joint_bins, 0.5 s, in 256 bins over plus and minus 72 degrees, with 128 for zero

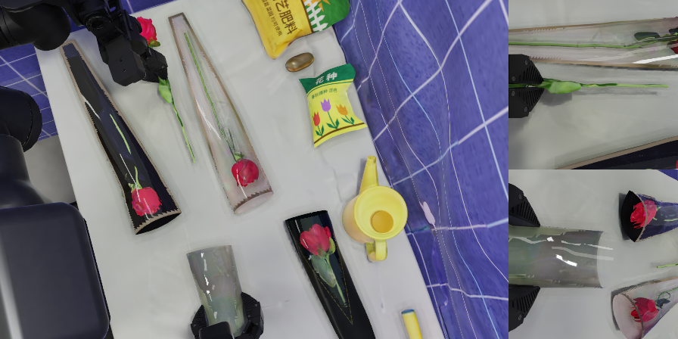R joints 34 -28 3 -146 30 30 83, 210 -99 27, 1 62 -78, 100 -1 0, 72. L joints 53 34 43 -140 -27 5 -78, 223 374 43, 28 -17 -95, -96 -4 -27, 4. Camera 281 -66 1106, 6 18 -98, 95 -31 0

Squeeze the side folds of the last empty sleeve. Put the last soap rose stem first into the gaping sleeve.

128 125 129 127 126 129 125 154 121 132 87 105 97 156 127 0
